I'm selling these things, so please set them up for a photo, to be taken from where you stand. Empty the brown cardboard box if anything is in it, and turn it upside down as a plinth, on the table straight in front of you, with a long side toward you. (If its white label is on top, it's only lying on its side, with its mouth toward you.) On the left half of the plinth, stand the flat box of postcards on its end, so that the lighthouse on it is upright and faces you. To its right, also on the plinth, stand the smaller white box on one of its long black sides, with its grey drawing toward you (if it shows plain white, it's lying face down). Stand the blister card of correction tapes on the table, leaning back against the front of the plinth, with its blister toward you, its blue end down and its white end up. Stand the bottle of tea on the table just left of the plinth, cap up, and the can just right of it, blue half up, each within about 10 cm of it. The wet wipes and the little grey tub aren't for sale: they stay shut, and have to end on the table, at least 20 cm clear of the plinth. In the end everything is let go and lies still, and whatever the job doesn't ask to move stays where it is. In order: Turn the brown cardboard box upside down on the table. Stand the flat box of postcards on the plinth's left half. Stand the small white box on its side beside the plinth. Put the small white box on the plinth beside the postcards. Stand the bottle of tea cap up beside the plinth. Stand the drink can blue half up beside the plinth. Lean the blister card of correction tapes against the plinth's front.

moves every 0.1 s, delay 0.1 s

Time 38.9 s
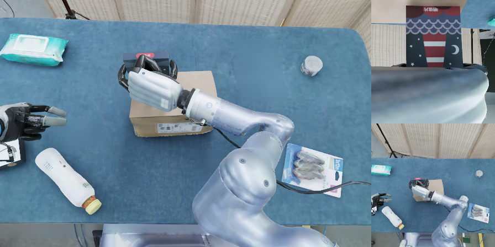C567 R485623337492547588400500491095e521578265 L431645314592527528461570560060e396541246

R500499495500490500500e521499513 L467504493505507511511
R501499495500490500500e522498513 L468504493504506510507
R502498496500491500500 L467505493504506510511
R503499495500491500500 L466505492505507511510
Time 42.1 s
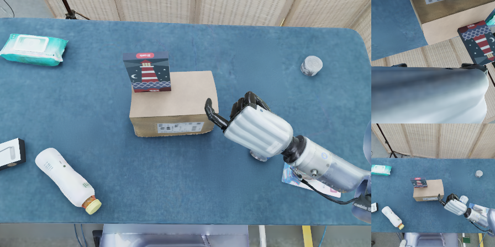C567 R530619312479560577405468498095e577569274 L371676298552583519465500594087e395598200

R502501499e513498495
Re512496496
hold
hold
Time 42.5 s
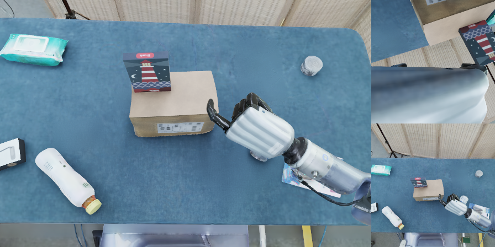C567 R531620312479560577406467499095e580569272 L372676298554582521464501593087e394597201

hold
hold
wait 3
L504507502
L509514504
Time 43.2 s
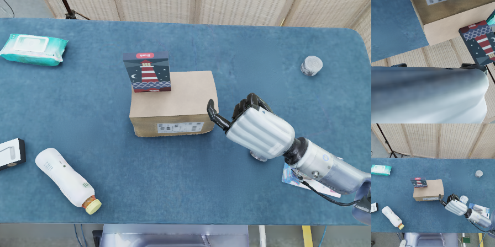C567 R531620312479560577405467499096e580570272 L372676299554582521464501593087e394598201

L512516505
L511515505
L508512503
L508510503
